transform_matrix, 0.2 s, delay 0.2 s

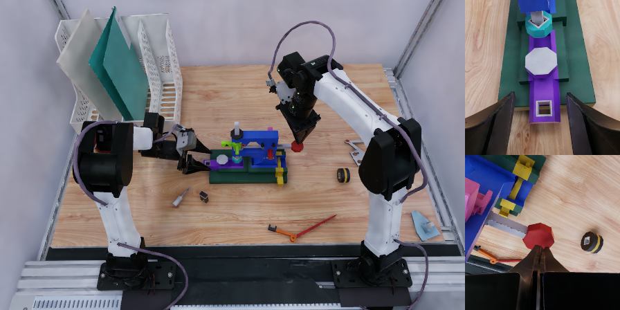R 335 -132 153, 13 7 -99, 49 -87 0, 0. L 330 128 53, 0 -97 -23, -99 3 -11, 49. Camera -200 51 920, 53 0 -85, -1 -100 -1
right matrix: 0.863 0.490 0.125 0.335 0.484 -0.872 0.073 -0.132 0.145 -0.002 -0.989 0.153; gripper: 0.000
left matrix: -0.115 -0.993 -0.003 0.330 -0.231 0.029 -0.973 0.128 0.966 -0.111 -0.233 0.053; gripper: 0.049

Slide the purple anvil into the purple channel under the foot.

right matrix: 0.865 0.487 0.119 0.331 0.483 -0.873 0.063 -0.135 0.135 0.003 -0.991 0.154
left matrix: -0.115 -0.993 -0.011 0.330 -0.221 0.037 -0.975 0.129 0.969 -0.110 -0.223 0.052; gripper: 0.044
